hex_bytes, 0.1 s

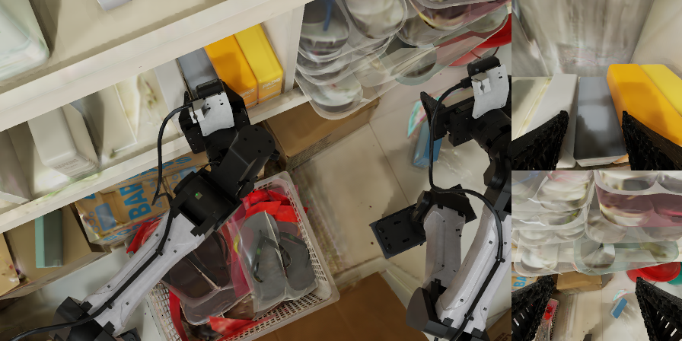R 319 908 286, -33 55 77, 92 1 39, 94. L -84 938 287, -29 34 90, 95 -4 32, 61. Camera 1558, 0 99 16, 100 0 0

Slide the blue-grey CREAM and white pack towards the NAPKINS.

80080080080080080000089680A7A77E57F482675D
